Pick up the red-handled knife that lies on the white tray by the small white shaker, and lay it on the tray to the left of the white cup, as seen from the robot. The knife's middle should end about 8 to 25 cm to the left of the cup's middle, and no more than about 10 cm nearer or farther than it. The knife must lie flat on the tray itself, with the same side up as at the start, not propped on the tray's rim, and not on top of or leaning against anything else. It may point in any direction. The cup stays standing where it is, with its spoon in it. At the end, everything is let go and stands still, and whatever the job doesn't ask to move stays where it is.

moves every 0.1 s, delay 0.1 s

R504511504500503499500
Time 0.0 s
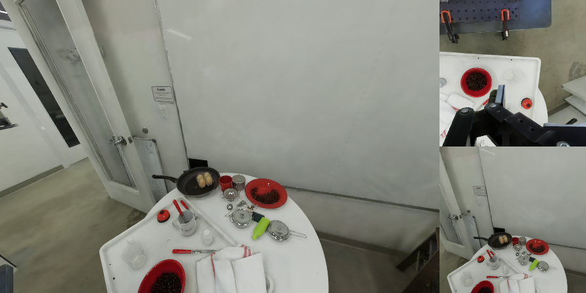C526 R394503291474596504425477563088e339446194

R509522508499505499500
R517542515499510498491
R524557520498514497491
R528570523498517496488
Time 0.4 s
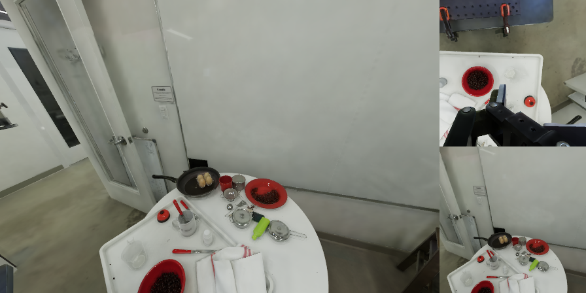C526 R397512295475597506429478567079e340444197

R530576525497519496495
R530578526497520496490
R530577527498520497494
R530576527498520497489
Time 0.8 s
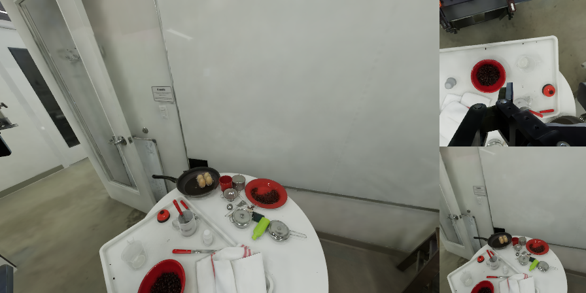C526 R406535302481598507442483579067e346439207

R531576527498520497494
R532577528498521497489
R532578529498521497494
R532578530497520498489
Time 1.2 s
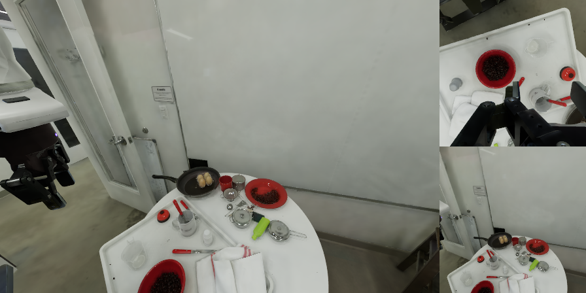C526 R415558309487599509458486590055e357435224

R532579530497520498494
R533579532498520498489
R534579535498520498494
R535580536498521498489
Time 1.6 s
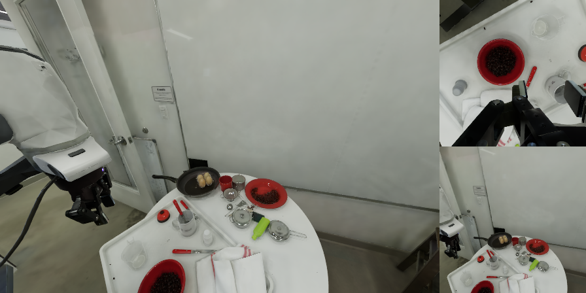C526 R423580316493599509475490596043e373438244

R536581537498521498494
R536582537498520498489
R536583537498519497494
R537583536498517497492
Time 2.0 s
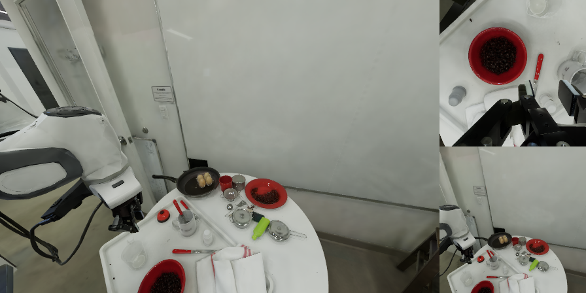C526 R432603324496600508495492600030e389449265

R537582535499514496500
R537579534499510497500
R537577533500506498500
R536574532500504499500
